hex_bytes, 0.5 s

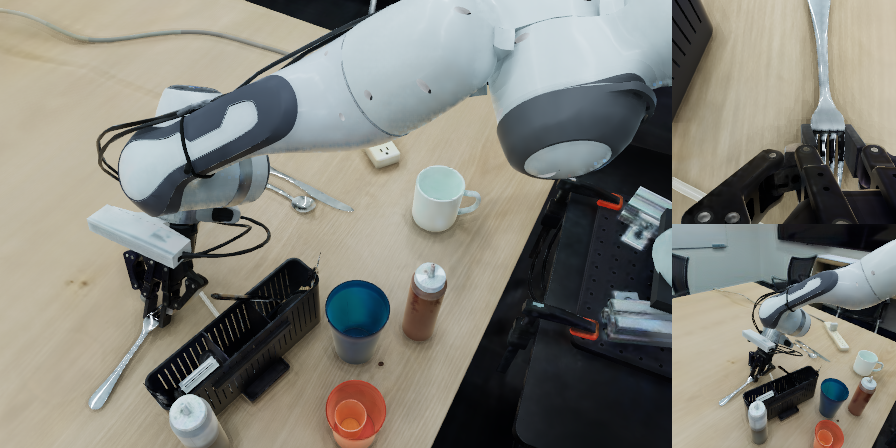R -268 762 402, -25 82 -51, -89 1 45, 25. Camera 782, 0 80 60, 100 0 0

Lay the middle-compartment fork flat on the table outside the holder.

7FA7FD801800800800FFD
